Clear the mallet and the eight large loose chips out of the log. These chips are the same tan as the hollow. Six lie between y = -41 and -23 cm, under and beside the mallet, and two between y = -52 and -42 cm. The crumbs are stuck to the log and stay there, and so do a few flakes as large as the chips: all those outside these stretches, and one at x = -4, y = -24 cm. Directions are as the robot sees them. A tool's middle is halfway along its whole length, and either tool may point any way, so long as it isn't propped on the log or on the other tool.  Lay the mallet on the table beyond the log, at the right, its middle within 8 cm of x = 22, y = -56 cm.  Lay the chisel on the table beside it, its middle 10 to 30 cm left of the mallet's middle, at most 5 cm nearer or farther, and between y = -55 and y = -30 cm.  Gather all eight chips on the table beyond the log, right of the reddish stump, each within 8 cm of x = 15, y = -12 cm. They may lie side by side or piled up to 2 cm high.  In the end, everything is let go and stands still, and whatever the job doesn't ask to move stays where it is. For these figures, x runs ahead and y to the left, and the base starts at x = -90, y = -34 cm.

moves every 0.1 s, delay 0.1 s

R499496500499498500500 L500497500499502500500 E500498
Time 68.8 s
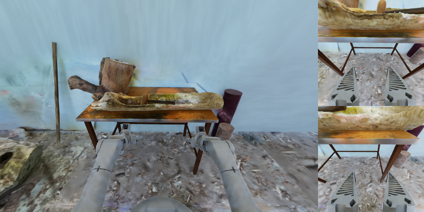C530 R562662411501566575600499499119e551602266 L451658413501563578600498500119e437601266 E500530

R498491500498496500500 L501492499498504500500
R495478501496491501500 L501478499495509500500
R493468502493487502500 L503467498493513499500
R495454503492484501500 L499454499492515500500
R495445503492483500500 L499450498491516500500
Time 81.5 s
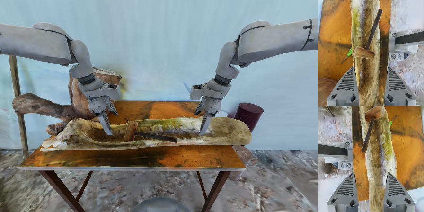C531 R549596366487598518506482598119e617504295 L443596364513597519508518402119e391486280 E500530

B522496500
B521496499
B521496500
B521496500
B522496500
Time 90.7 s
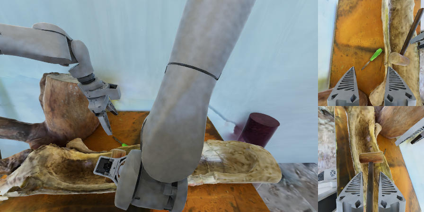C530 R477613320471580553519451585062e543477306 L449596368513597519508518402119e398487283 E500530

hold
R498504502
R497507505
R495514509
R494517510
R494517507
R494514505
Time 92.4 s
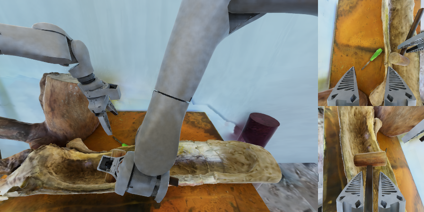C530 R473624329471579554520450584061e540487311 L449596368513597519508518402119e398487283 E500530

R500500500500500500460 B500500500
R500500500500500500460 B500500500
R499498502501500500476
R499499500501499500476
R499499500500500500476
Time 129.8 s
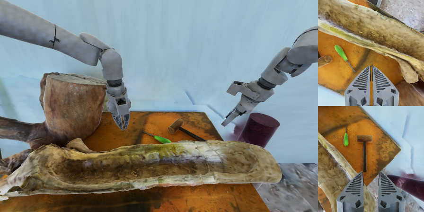C530 R596598378483594530566488574059e635505277 L460604369498600507412502452006e421478302 E500530

L487520514e511508514
L488522518499501500500
L483528520
L488521513
L489521513498500500500
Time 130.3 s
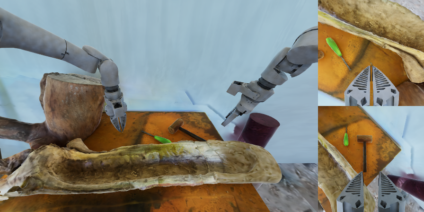C530 R596598378483594530566488574059e635505277 L453615376499600504412501452006e425486309 E500530

L486525518
L482531520498500500500
L488521512
L489524510
L489527513499500500500
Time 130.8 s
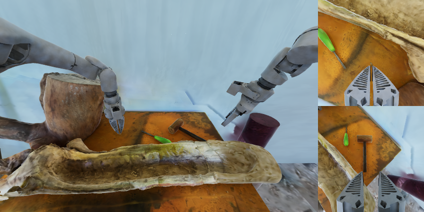C530 R596598378483594530566488574059e635505277 L447625384500600502413501451006e428496316 E500530

L488530513
L492521508
L496519502
L498518501
L498518501
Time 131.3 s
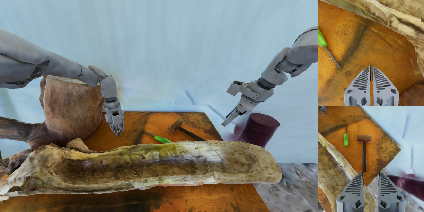C530 R596598378483594530566488574059e635505277 L444635387500600501413501451006e432505321 E500530

L498515502
L498512502
L498509502
L498507503
L498507503
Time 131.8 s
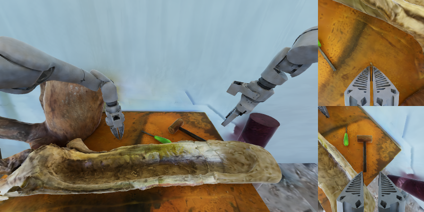C530 R596598378483594530566488574059e635505277 L443641387500600500413500451006e433509322 E500530

L498507502
L498507502
L498507502
L498505502
L498503503500500500518
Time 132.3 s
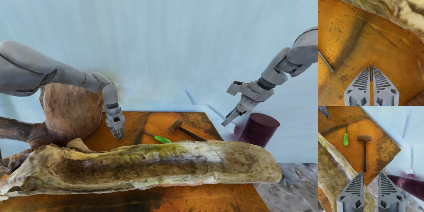C530 R596598378483594530566488574059e635505277 L443643387501600500413500451006e433510323 E500530

L498502503500500500518
L499502501500500500511
hold
hold
hold
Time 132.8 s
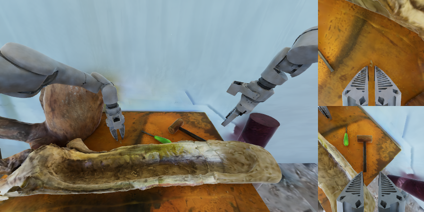C530 R596598378483594530566488574059e635505277 L443644388501600500413501451023e433511323 E500530

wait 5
L500493499500498499500
L500487498500497498500
L502470494500492495500
L504457491499488493500
L511450486500485491500
L519451480500485490500
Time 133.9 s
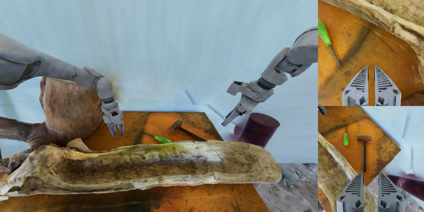C530 R596598378483594530566488574059e635505277 L445632384508600500419506441023e426503318 E500530

L526452475500485490500
L530454474500485490500e465473461
L532456473500485490500e466478460
L532458472500484490500
L530467475500486491500
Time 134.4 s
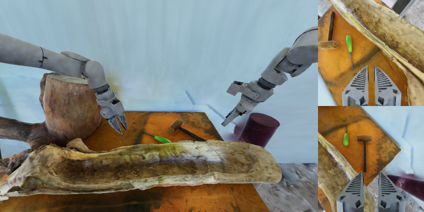C530 R596598378483594530566488574059e635505277 L461610370525597504442518421023e410488300 E500530

L529475480500489492500
L528481480500490493500
L518488487500493495500
L520493487500494495500
L528497484499492494500
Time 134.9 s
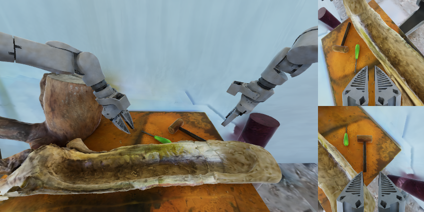C530 R596598378483594530566488574059e635505277 L473602362535593509457524413023e403485289 E500530

L533498479499490494500
L520498486499494496500
L520498486499494496500e492506494
L528499484499491494500e491508494
L532502477498490493500
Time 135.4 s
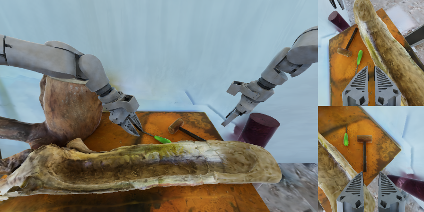C530 R596598378483594530566488574059e635505277 L485601356540590513470527408023e400485286 E500530

L520502483499494496500
L520501484499495496500
L528500482499492494500
L532501478498491494500
L519502483498495497500
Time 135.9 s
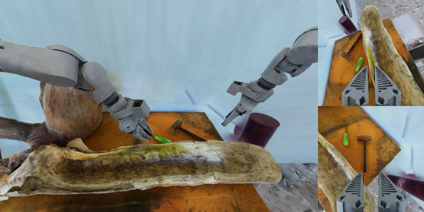C530 R596598378483594530566488574059e635505277 L498600348547586519486529405023e399487285 E500530

L519508484499495497500
L527511484499491494500
L529515479498491494500e504512517
L522525484498494496500e506517522
L516536487497496497500
